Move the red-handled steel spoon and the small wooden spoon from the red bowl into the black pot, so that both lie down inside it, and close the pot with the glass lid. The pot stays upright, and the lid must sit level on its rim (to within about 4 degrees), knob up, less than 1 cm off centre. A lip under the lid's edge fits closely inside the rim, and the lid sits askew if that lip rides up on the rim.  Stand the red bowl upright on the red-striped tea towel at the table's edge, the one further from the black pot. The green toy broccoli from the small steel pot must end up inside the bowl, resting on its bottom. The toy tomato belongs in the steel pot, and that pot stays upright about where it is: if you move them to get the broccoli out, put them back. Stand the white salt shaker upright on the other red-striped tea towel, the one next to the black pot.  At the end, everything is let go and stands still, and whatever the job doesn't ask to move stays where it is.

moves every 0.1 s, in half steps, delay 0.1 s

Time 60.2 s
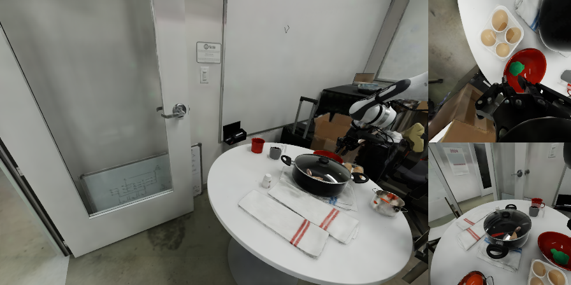C529 R694633473472596502404472507032e702505372

R506504485501520522500
R494514489502512514500
R489526492503506508500
R483534494
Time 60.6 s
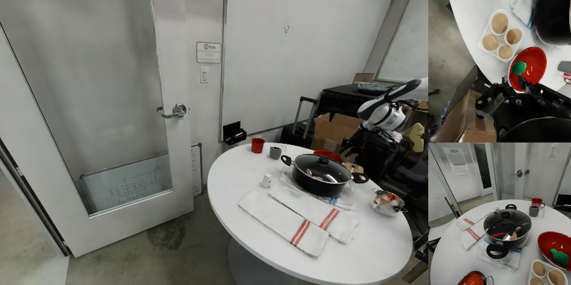C529 R697634472464593504408464515032e708506372

R481536497
R482532501
R485528506
R485520510
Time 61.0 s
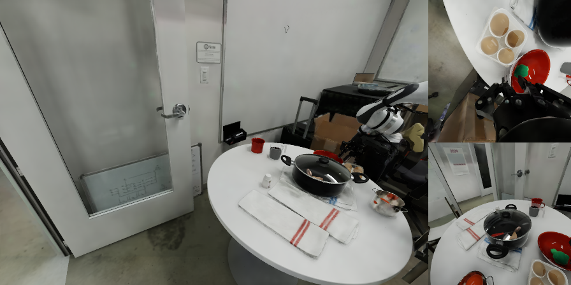C529 R695639470464593504408464516032e708508372

R488516512
R490510512
R491506509
R491504509
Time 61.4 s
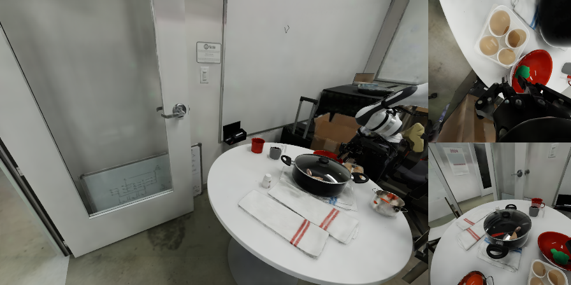C529 R695641470463593504408463516032e708510372

R491504507
R491504507
R491504507
R493504505
R496502503
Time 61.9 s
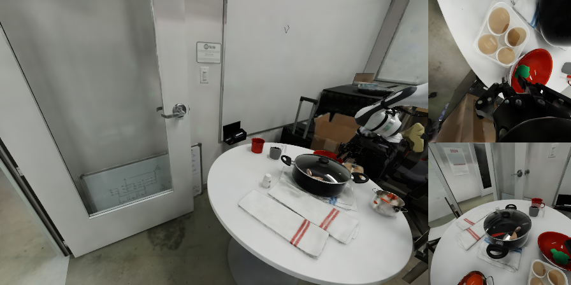C529 R694641471463593505408463515032e708511372

R500500500500498500468
R502498500500500500468
R502498500500500500470
R502498500500500500480
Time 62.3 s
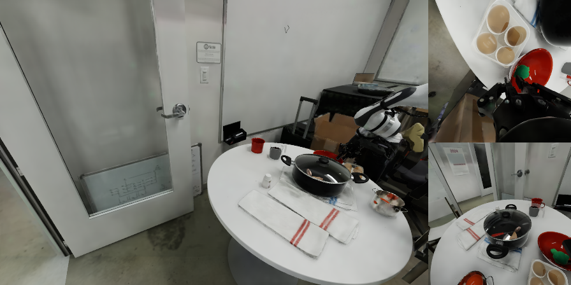C529 R693641471464593506408463515010e708511372

R502498500500500500490
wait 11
R500478498
R500458498
R485428508
